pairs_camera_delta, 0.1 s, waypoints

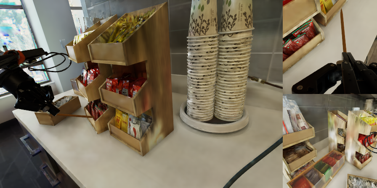R -277 55 487, 73 66 17, -16 41 -90, 4. Camera 329, -12 -92 -38

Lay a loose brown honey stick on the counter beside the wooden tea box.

position x=+14 y=+46 z=+21 rotation rx=-0.7 ry=+0.5 rz=+0.1 grip=-4
